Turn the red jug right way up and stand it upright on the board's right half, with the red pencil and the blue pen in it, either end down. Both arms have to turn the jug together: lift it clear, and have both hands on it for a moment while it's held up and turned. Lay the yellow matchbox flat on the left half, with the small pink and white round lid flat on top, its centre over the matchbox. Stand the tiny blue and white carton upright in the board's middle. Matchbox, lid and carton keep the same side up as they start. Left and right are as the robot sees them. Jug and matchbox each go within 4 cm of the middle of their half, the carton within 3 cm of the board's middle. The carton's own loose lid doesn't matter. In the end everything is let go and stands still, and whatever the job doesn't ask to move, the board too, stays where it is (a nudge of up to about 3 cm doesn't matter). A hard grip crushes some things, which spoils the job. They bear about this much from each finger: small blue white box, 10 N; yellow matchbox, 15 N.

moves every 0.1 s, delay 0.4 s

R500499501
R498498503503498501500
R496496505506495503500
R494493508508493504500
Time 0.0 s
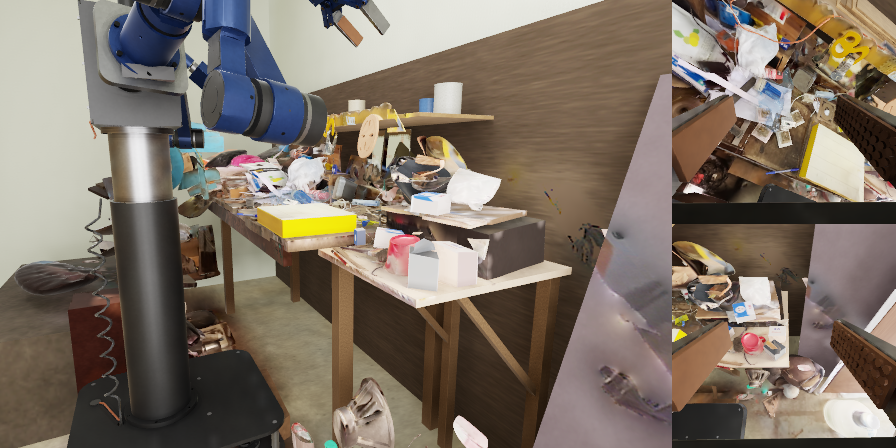C510 R520451436570562536546499411076 L400454666568564536568462437075

R492490509510491504500
R489486511513488505500
R486481512515486505500
R483477510517483505500
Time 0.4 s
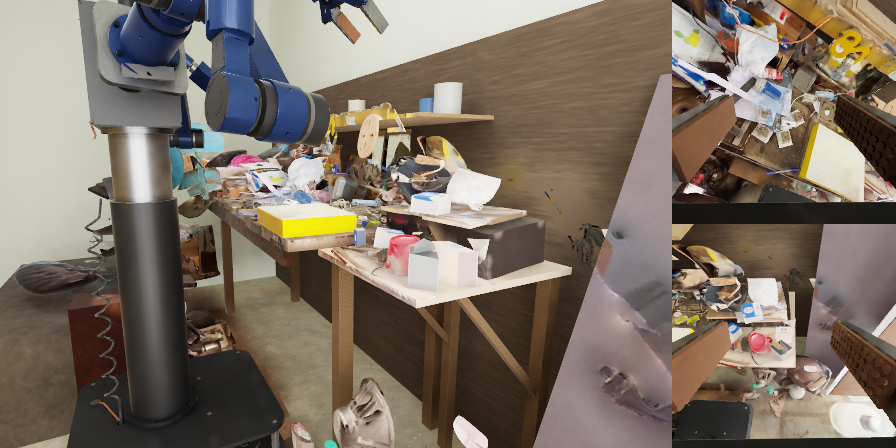C510 R519450438566562542551505414076 L400454666568564536568462437075

R479471508520480504500
R475467504522478503500
R472463498523475501500
R469460490525473500500
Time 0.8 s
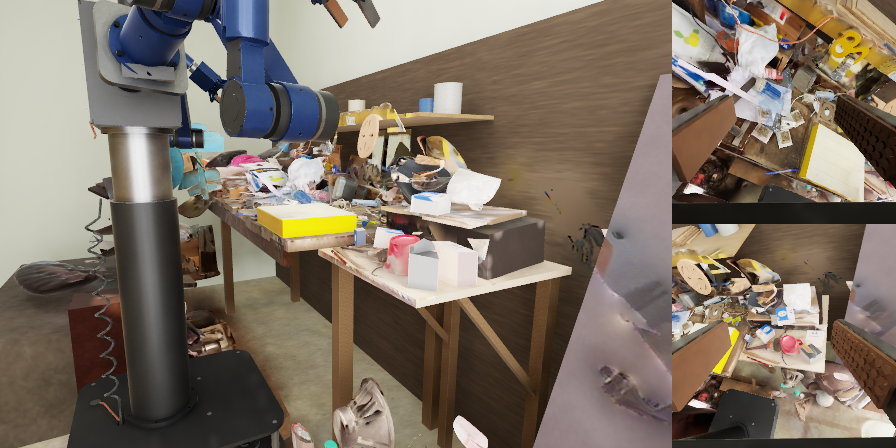C510 R513443442551556565565524428076 L400454666568564536568462437075

R468460480527472498500
R468460470529470495500
R470468458529469494500
R473473448532468491500
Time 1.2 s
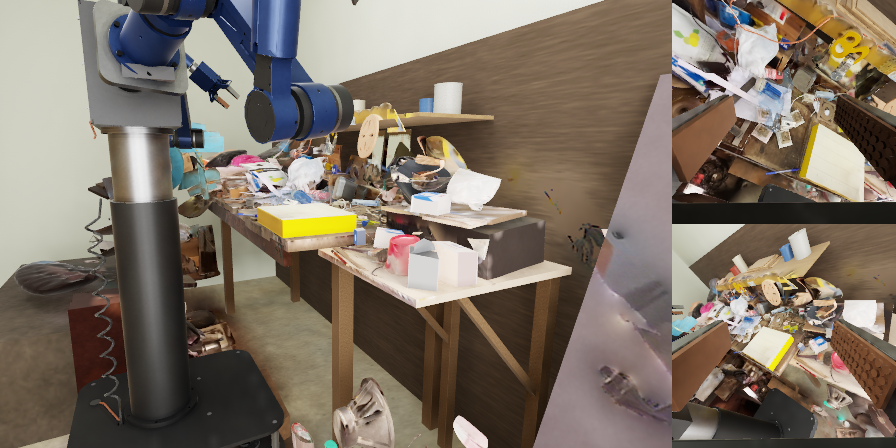C510 R502429442521531593583544466076 L400454666568564536568462437075

R479483439534468489500
R487496433535468488500
R497509431537468486500
R509522433539469486500
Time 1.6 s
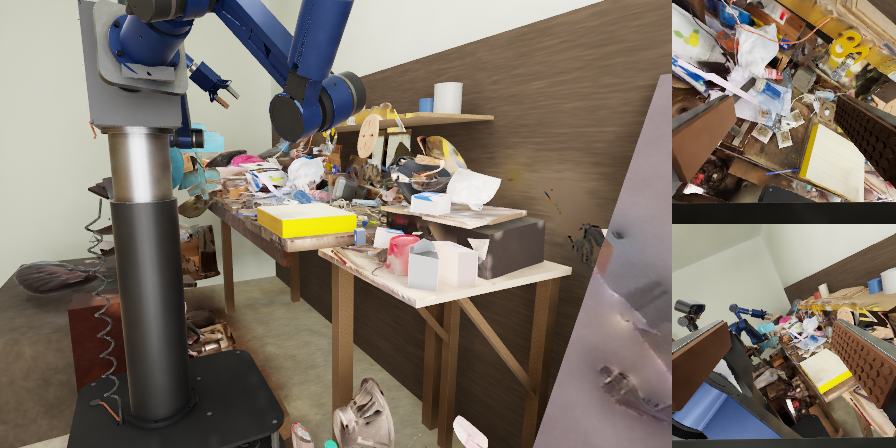C510 R488413428477490597589538525076 L400454666568564536568462437075

R520535440540471486500
R531547450541472486500
R541556464542473487500
R549561481542474489500
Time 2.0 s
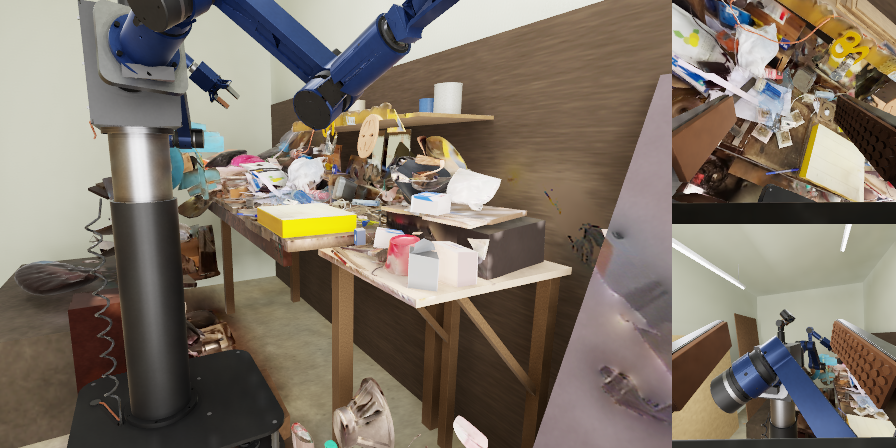C510 R484413399432456559567495574076 L400454666568564536568462437075

R555562500542475492500
R557560519542475494500
R555555536540476496500
R551547551538477498500
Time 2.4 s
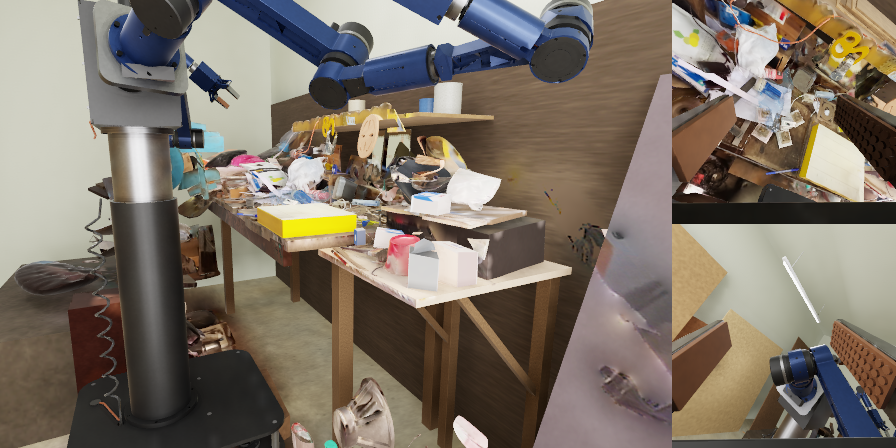C510 R498434379410456497529437572076 L400454666568564536568462437075

R545538562537477500500
R537529571534476502500
R527520576530477504500
R518512577527478506500
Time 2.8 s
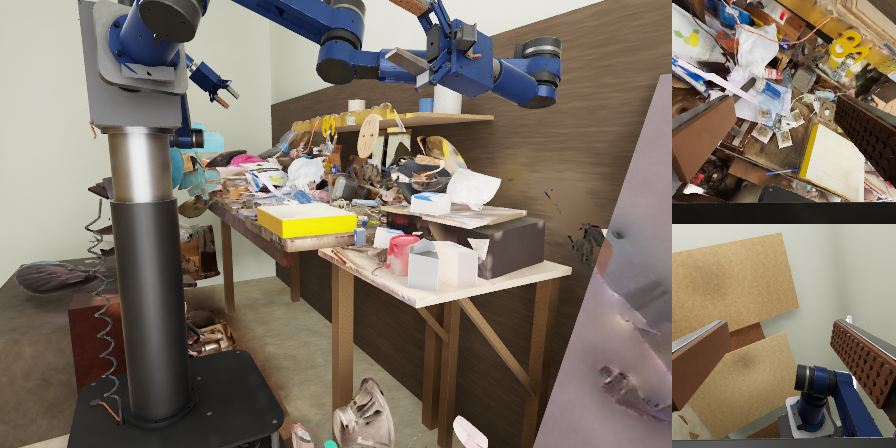C510 R521460388418482445504404527076 L400454666568564536568462437075

R510505575525478507500
R502499571522479507500
R495494565518481507500
R490491559514482507500
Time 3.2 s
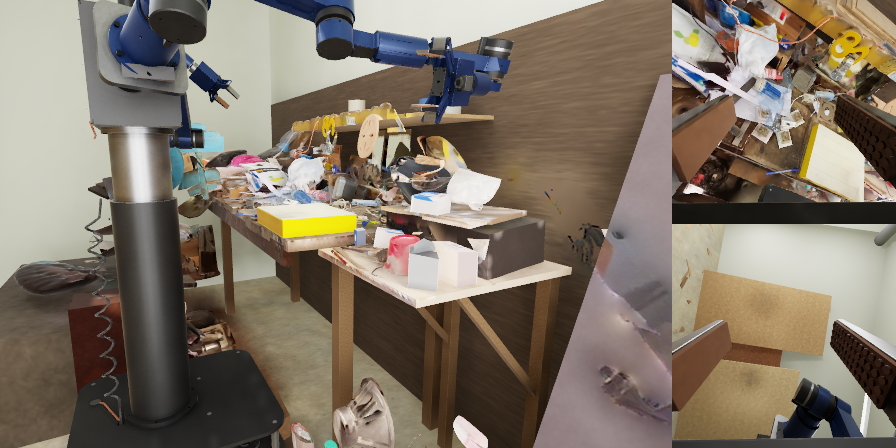C510 R535471418442513420507402479076 L400454666568564536568462437075

R488490549512483507500
R487489539510485506500
R488489531508488505500
R489492524505491504500
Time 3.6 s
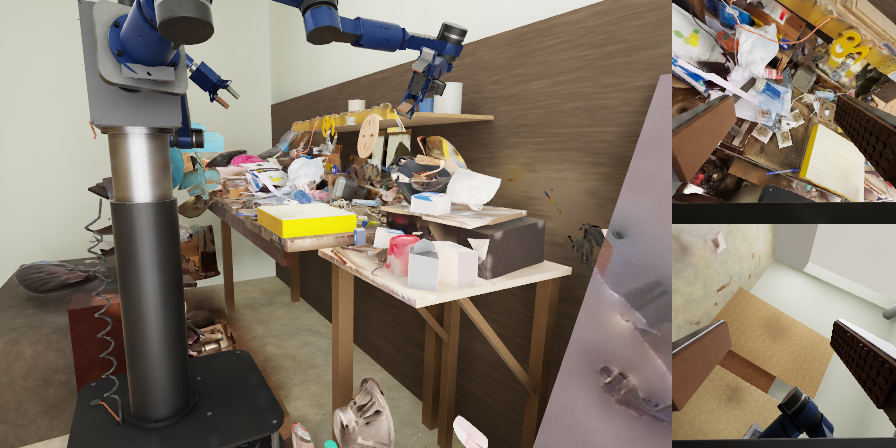C510 R535471447464533413528415456076 L400454666568564536568462437075

R492494517503493503500
R495496511502496501500
R498498505
hold
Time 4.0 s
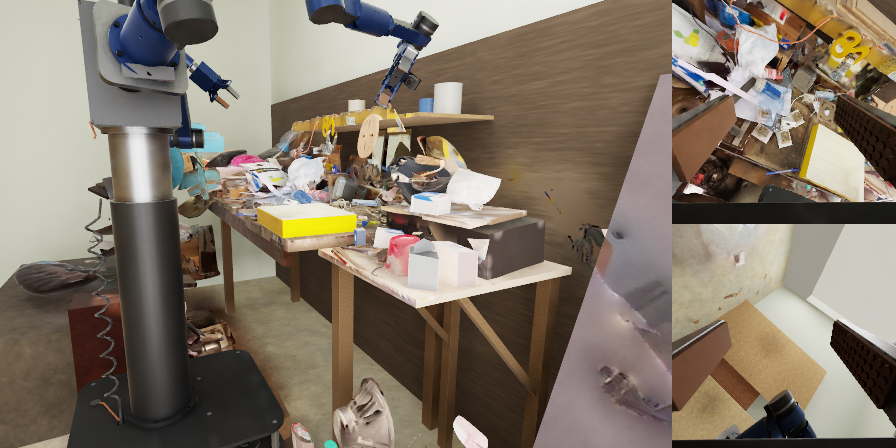C510 R530467462477543413544425451076 L400454666568564536568462437075

hold
hold
hold
hold
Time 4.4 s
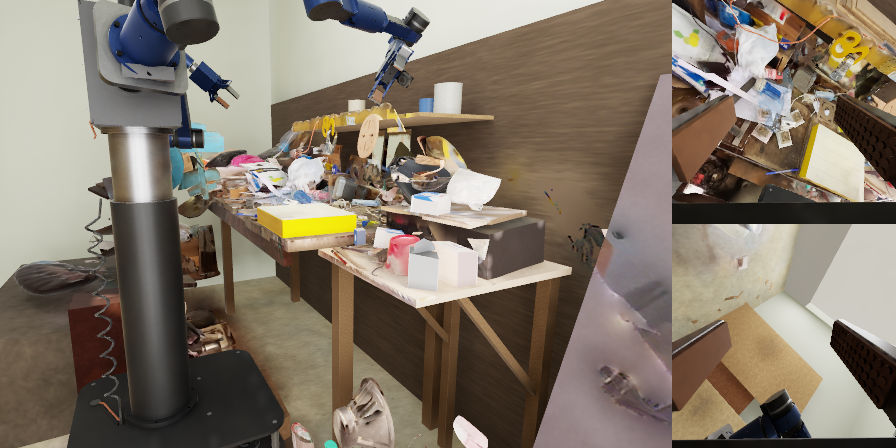C510 R528466466481545413548427452076 L400454666568564536568462437075

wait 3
R502503501500499499500
R509510505502495496500
R518519511505490491500
R524528519507486488500
R526536529510484486500
R523542540514482485500
R515545550518482486500
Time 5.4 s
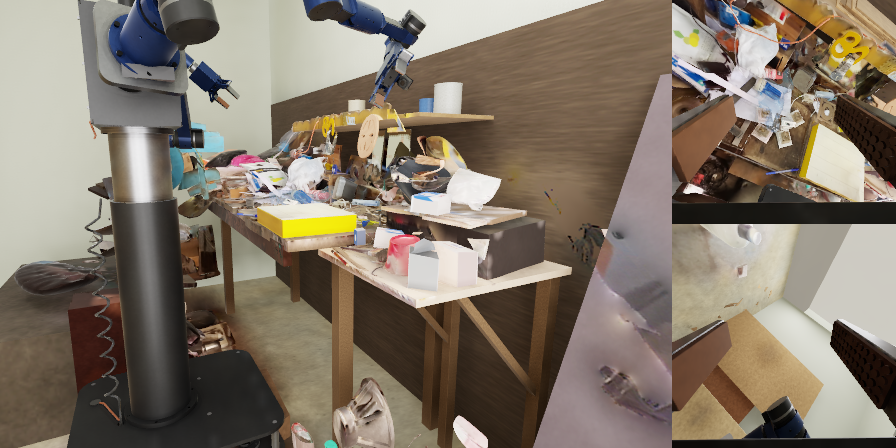C510 R531469468488548413547425453076 L400454666568564536568462437075

R503548559522483489500
R489548563524485492500
R474546563525487495500
R461542559525490499500
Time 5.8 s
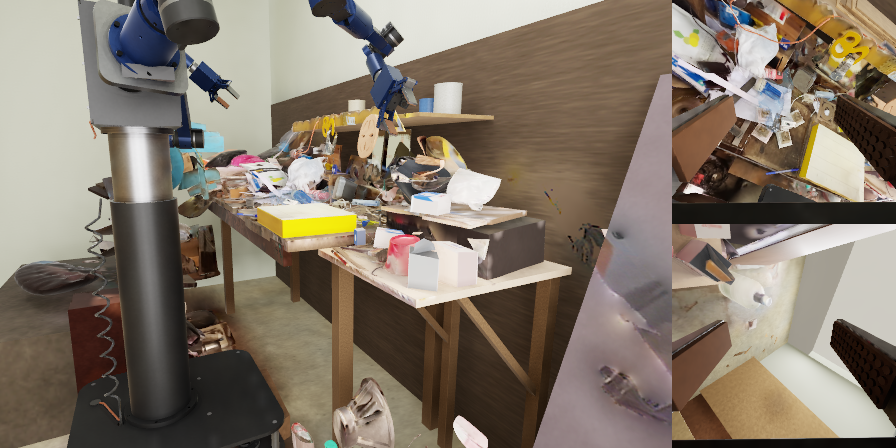C510 R541486483521562424541424449076 L400454666568564536568462437075

R451537552523492503500
R448530542520494505500
R451523532516496506500
R461515521511498505500
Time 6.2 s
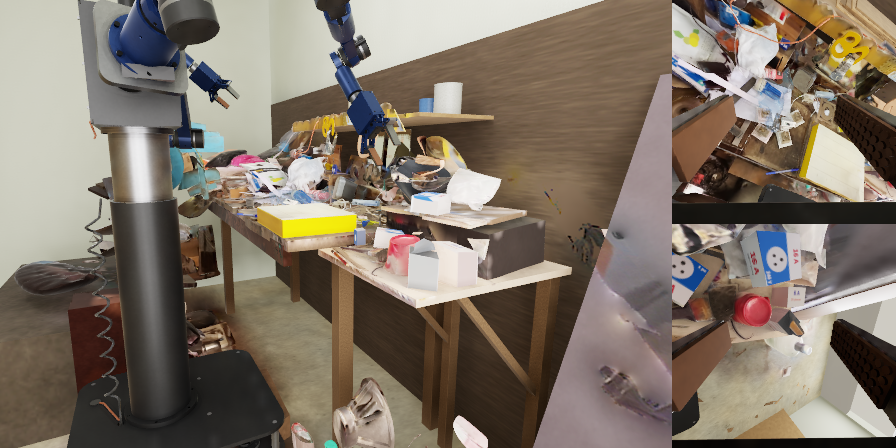C510 R534506510541581458545442433076 L400454666568564536568462437075

R477508511506499503500
R492503503
hold
hold
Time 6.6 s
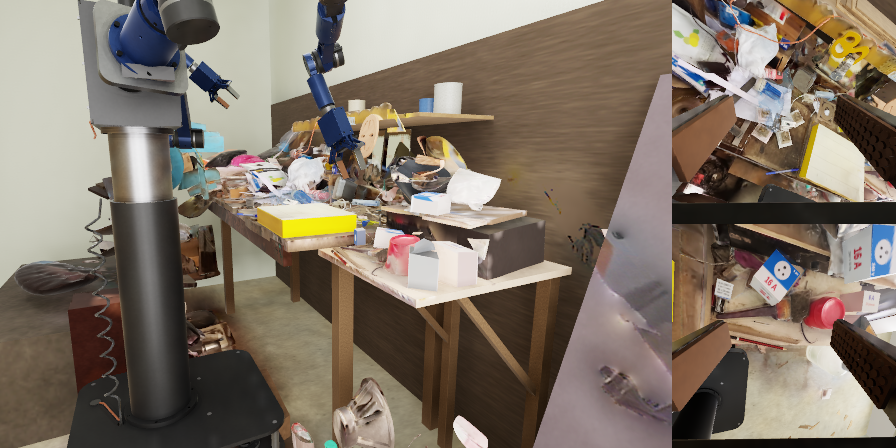C510 R514518527537592485554465423076 L400454666568564536568462437075

hold
hold
R502503502501501499500
R509513505504504496500
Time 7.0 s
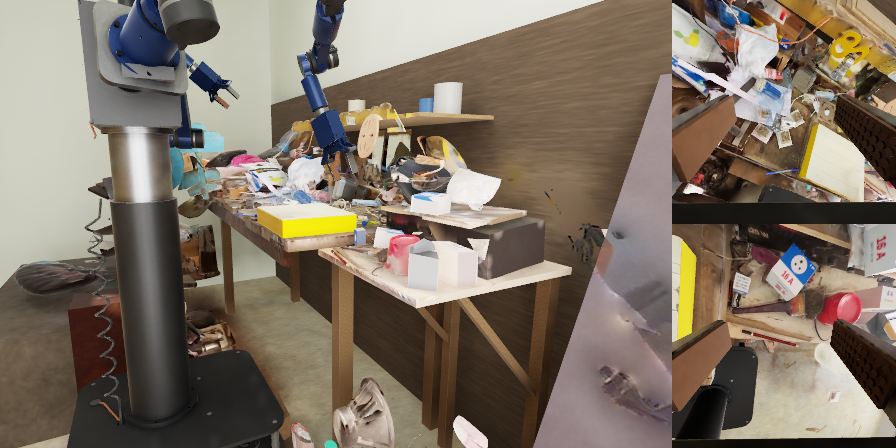C510 R510519529536593488555469422076 L400454666568564536568462437075

R516525509509507492500
R519533512512508490500
R517537515515508490500
R513538518517508491500
R508535519517506493500
R501530518515504496500
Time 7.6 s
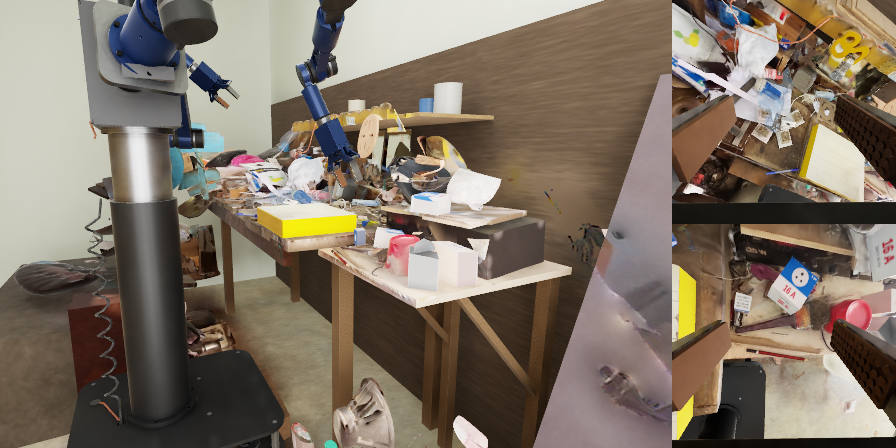C510 R516526532543590495545473415076 L400454666568564536568462437075

R498523514512503498500
R498514508508502499500
R498506503
R499501500
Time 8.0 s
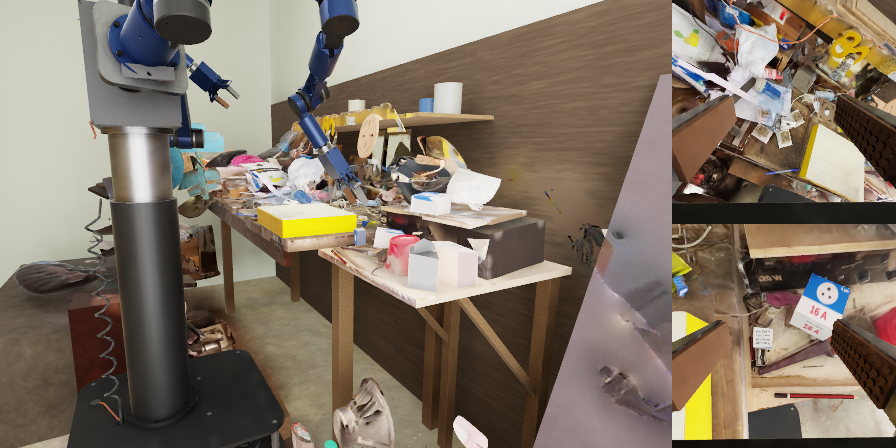C510 R521541540555583511533491406076 L400454666568564536568462437075

hold
hold
hold
hold
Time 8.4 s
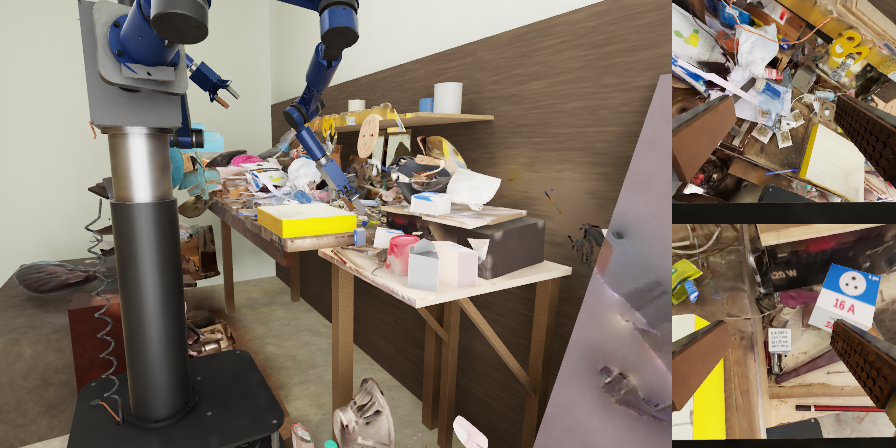C510 R520546544556581518531500405076 L400454666568564536568462437075

R500502500500500500495
R500504501500500500495
R500504501500500500495
R499504500499501500495
R500505500500501500495
R499505501500501500495
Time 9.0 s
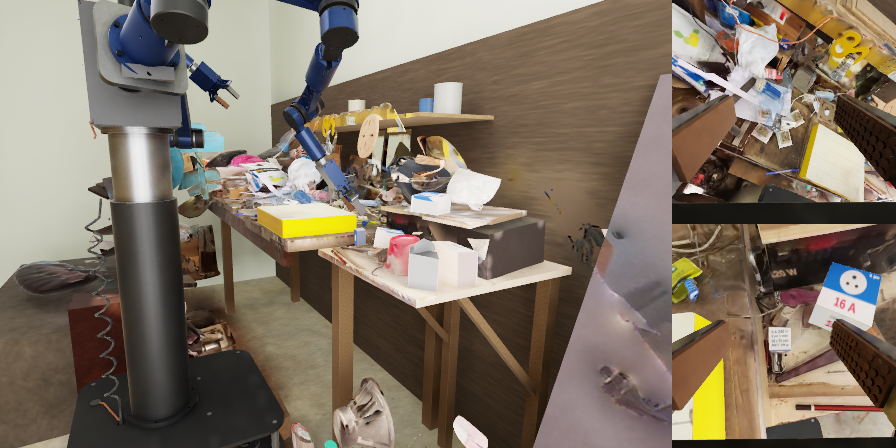C510 R520546544556581518531500405073 L400454666568564536568462437075

R499504500500501500495
R499504500500500500495
R500505500500500500495
R500506500500501500495
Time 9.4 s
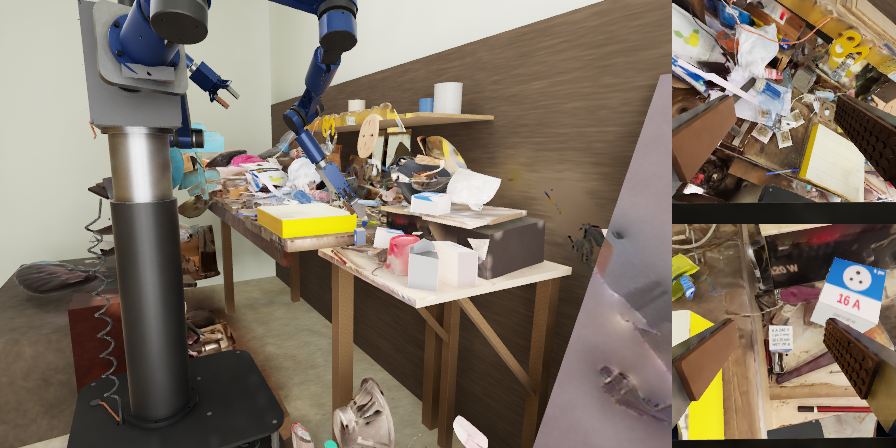C510 R520548544556581517530500404067 L400454666568564536568462437075

R499509500500501500495
R499511501500501500495
R499511500500500500495
R499511500500500500495
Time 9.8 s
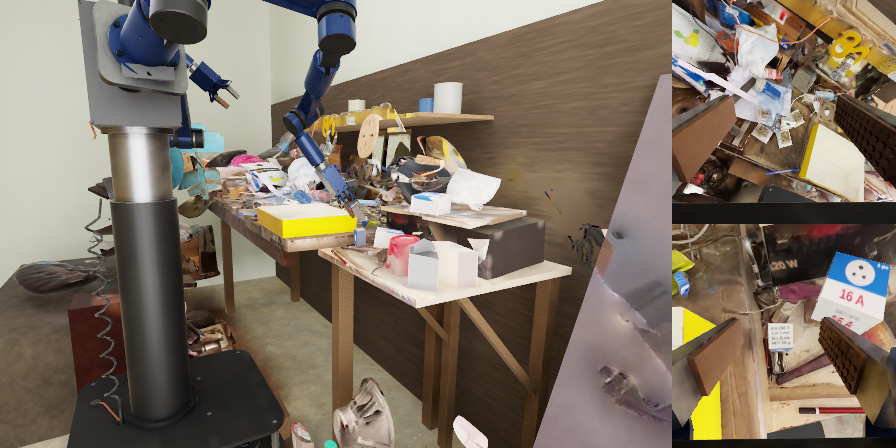C510 R520550544556581517529500404060 L400454666568564536568462437075

R500510500500500500495
R499509500
R500508499
R500506500
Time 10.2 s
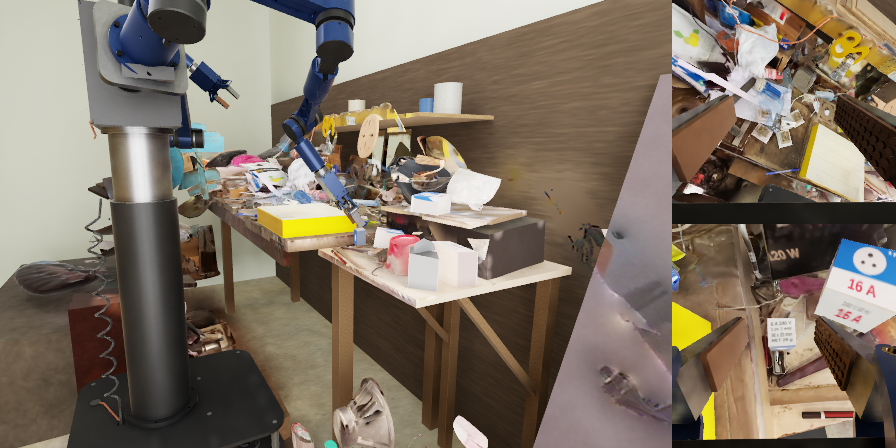C510 R520554544557581516528500404054 L400454666568564536568462437075

R500503500499500500495
R499501500499500500495
R499500500500500500495
R500500500500500500495
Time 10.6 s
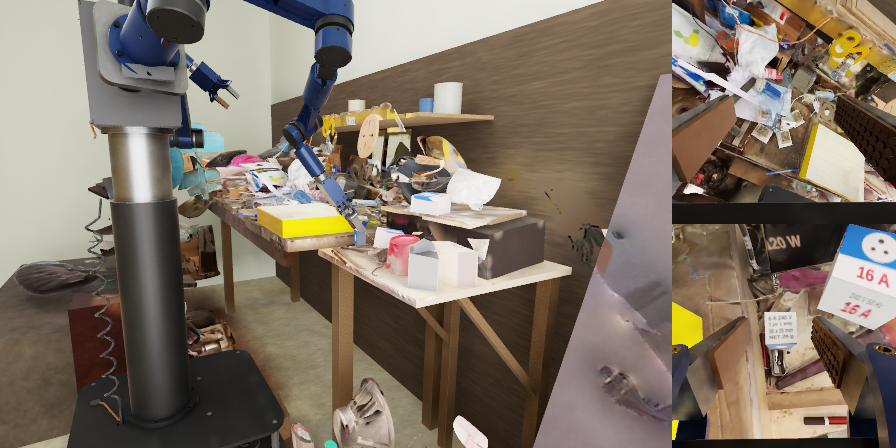C510 R520557544557581516528500404050 L400454666568564536568462437075

R501500500500500500495
R500500500500500500495
R500500500500500500495
R500500500500500500495
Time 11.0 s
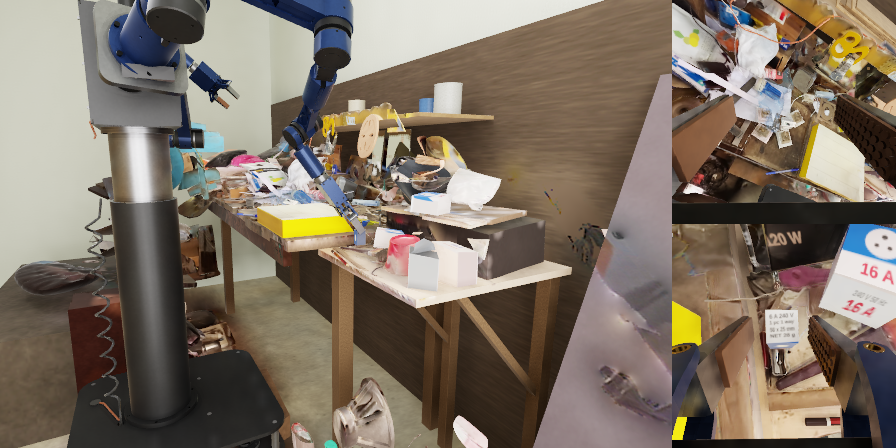C510 R520558544557581516528500404044 L400454666568564536568462437075

R500500500500500500495
R500500500500500500495
R500500500500500500495
R500500500500500500495
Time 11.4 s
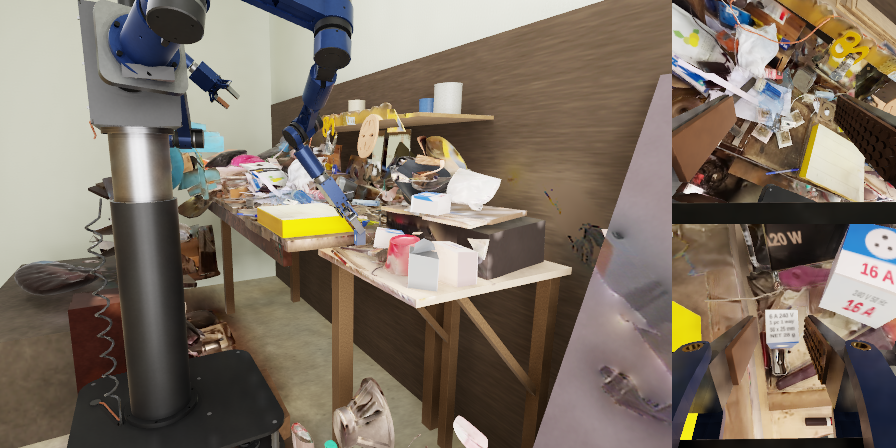C510 R520558544557581516528500404037 L400454666568564536568462437075

R500500500500500500495
R500500500500500500495
hold
hold
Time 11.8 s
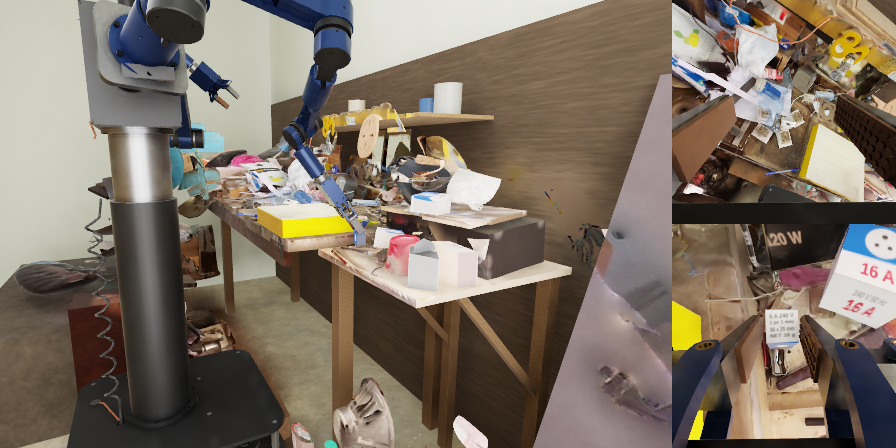C510 R520558544557581516528500404031 L400454666568564536568462437075

hold
hold
hold
hold
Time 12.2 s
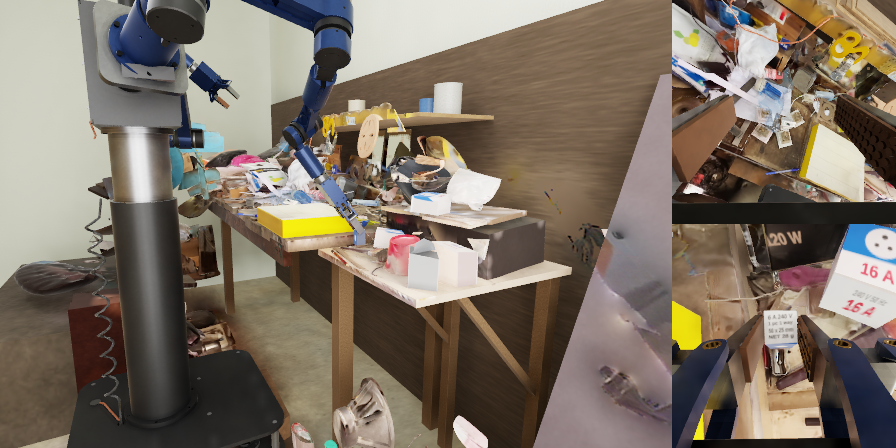C510 R520558544557581516528500404027 L400454666568564536568462437075

R500501500500500500495
R500501500500500500495
R500500500500500500495
R500500500500500500508
R500496500
R500492500
R500490500
R501490500
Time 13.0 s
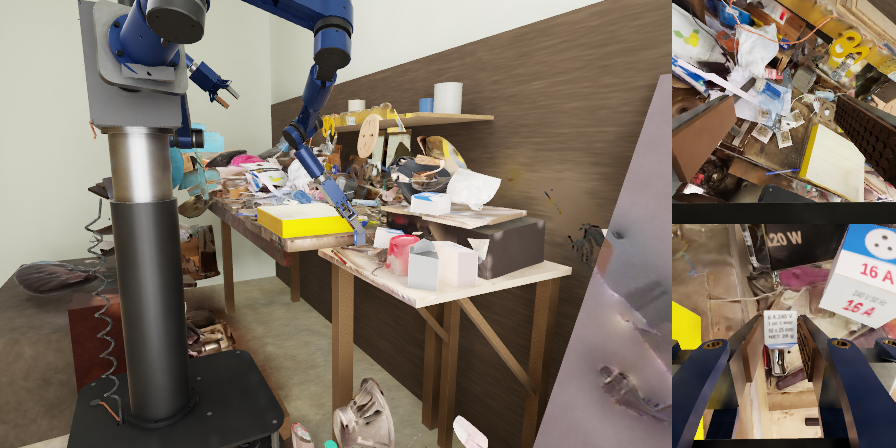C510 R520558544557581516528500404026 L400454666568564536568462437075

R501490500
R500490500
R500494501
hold
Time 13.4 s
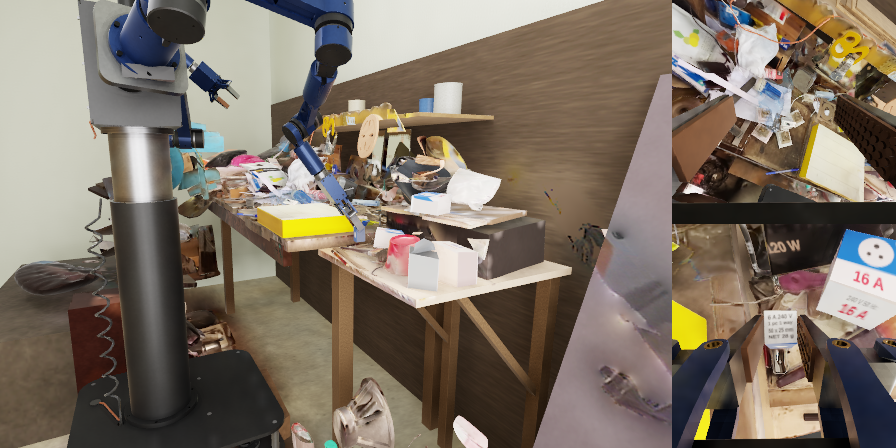C510 R520555544557581516528500404026 L400454666568564536568462437075

hold
hold
R498494503499498501500
R493477511497492503500
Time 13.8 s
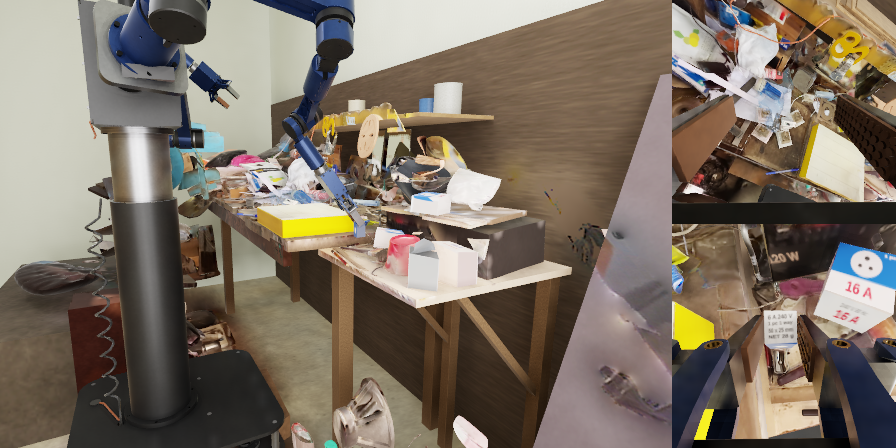C510 R520552544557581516528500404026 L400454666568564536568462437075

R487457519496485505500
R481443524496481505500
R477438525497480504500
R476444521499482504500
R484462513500489502500
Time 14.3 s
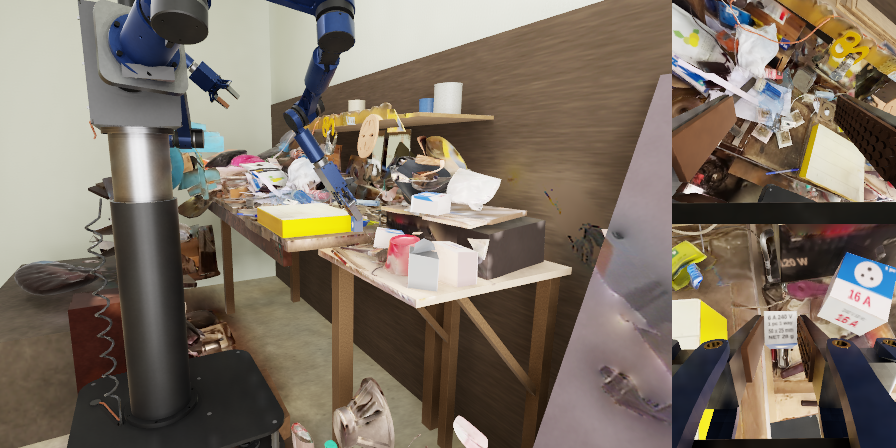C510 R517546547552583518537497407026 L400454666568564536568462437075

R495484505500496500500
R499497502
hold
hold
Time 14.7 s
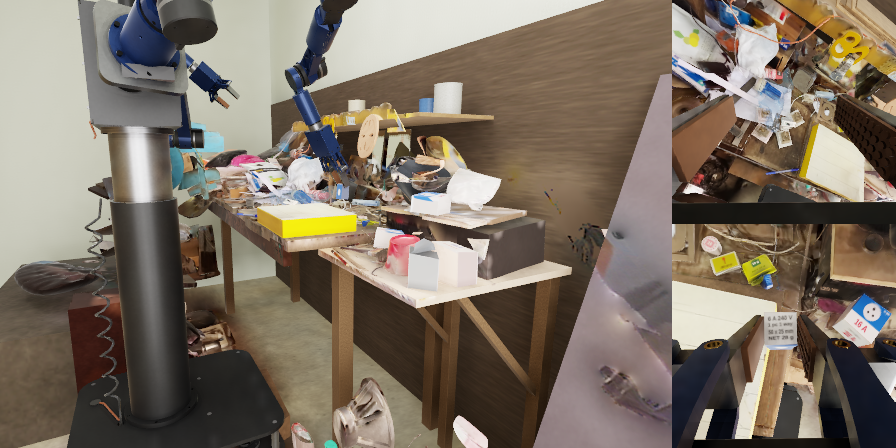C510 R507523556541587527560497420026 L400454666568564536568462437075

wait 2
R498501501500499501500
R494504506500495501500
R488508512500490501500
R482512517500485502500
R478514521500482503500
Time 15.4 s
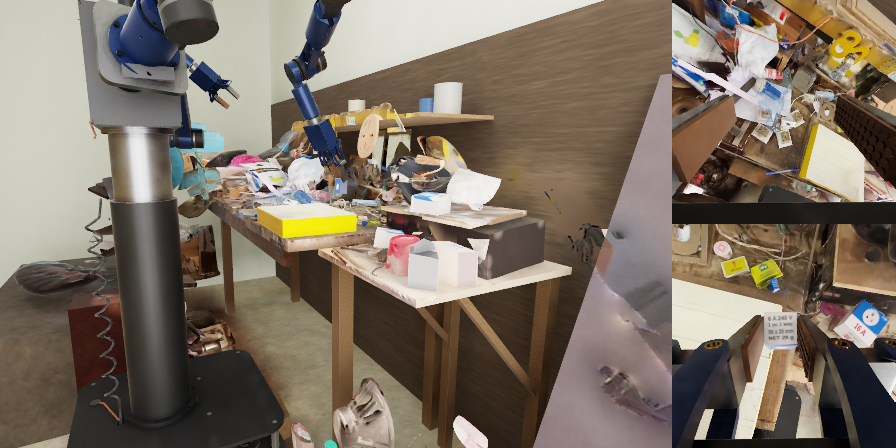C510 R506521557540587528562497422026 L400454666568564536568462437075

R475515523501480502500
R472514525502479501500
R471513525503478501500
R471511526504478500500
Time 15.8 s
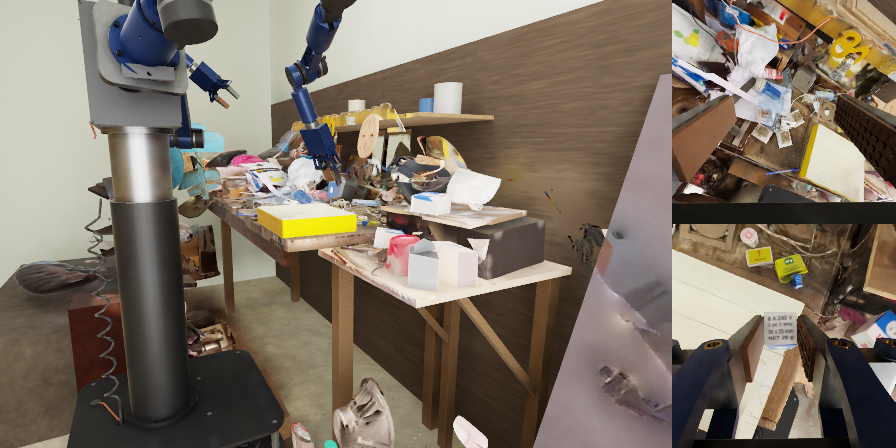C510 R500524563532588535576498435026 L400454666568564536568462437075

R473509525505479499500
R475506523505481499500
R479505519505484499500
R482503516505487499500
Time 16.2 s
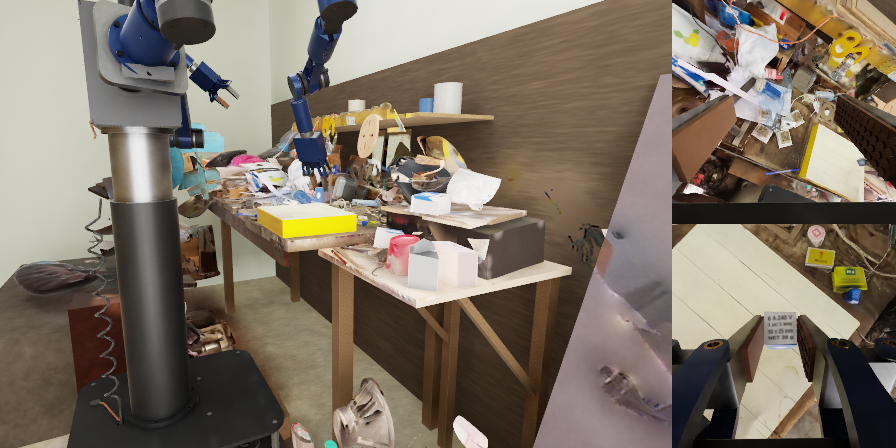C510 R488530574517587546593501463026 L400454666568564536568462437075

R487502512504491499500
R493501507502495499500
R497501502
hold
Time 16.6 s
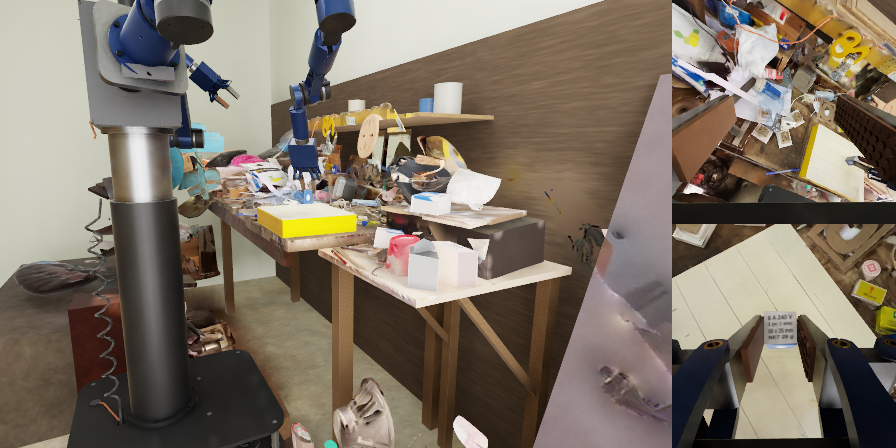C510 R478532584505583556600500490026 L400454666568564536568462437075

hold
hold
hold
R501504500
